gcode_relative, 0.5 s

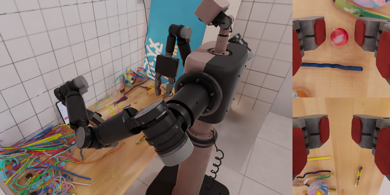R 335 -166 116, 1 18 -98, -100 8 1, 39. L 478 210 18, 2 -48 -88, -100 -5 1, 47. Camera -169 702 788, 49 -67 -56, -81 -59 0

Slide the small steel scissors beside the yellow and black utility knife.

T1 G91 G1 X0.0 Y0.0 Z0.0 A0.0 B0.0 C0.0 S39.8
T2 G91 G1 X-0.1 Y10.4 Z35.3 A0.0 B0.0 C0.0 S45.9
